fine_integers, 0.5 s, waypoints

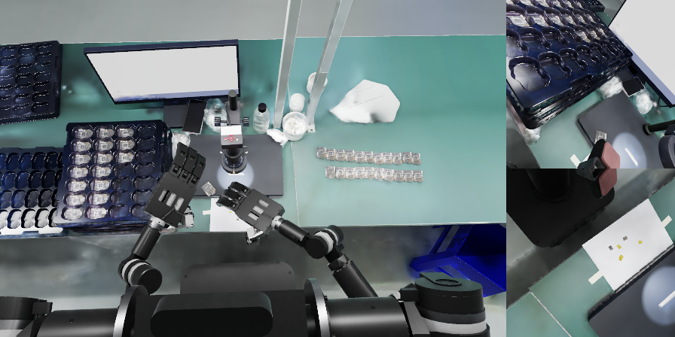R 330 -57 124, -32 77 -55, 86 0 -50, 117, tips -36 85 168, 67 209 226, 63 237 201, 62 256 169. L 426 164 260, 23 -68 -70, -96 -29 -4, 118, tips -31 -92 165, 54 -217 211, 51 -244 186, 49 -262 153. Camera 60 -48 1466, 34 -2 -94, -4 -100 1
32977,-5735,12417,-17201,-13281,-3021,11700,-3581,8471,16753,6654,20890,22558,6320,23653,20092,6180,25579,16885,42552,16447,25971,20341,-15403,8919,11762,-3095,-9207,16469,5357,-21688,21081,5104,-24404,18580,4893,-26171,15316

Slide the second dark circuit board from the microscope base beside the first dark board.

33051,-5177,12135,-17178,-13103,-3219,11700,-3520,8507,16735,6628,20884,22555,6293,23647,20090,6156,25574,16883,42444,16542,26162,20333,-15382,8923,11741,-3016,-9265,16419,5355,-21687,21080,5102,-24404,18579,4891,-26170,15316
